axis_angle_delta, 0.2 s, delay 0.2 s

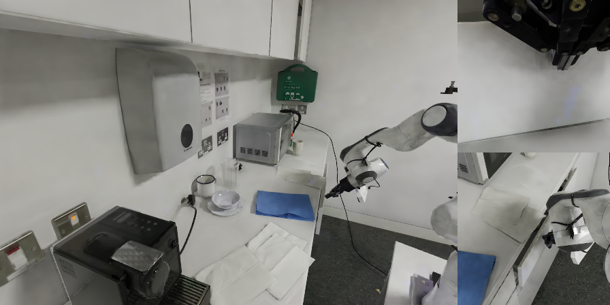R 503 -407 -97, 64 5 -77, 9 -100 1, 1. Camera 226 789 591, 60 -71 -36, -76 -64 -1

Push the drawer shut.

position: 4.5 -0.1 -0.1; rotation: 0.27 -0.96 -0.12 3.8; gripper: 0.1
